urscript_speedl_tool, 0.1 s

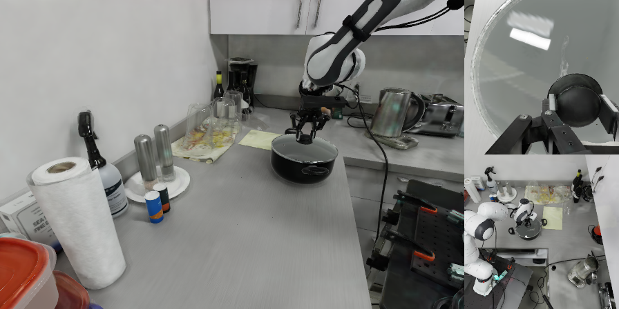R 278 343 778, 0 100 0, -100 0 2, 46. Camera 491, 0 47 88, 100 -1 0

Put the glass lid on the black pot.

speedl(in_tool([0.007, -0.008, -0.032, -0.02, -0.01, 0.01]), a=5)
rq_move(240)
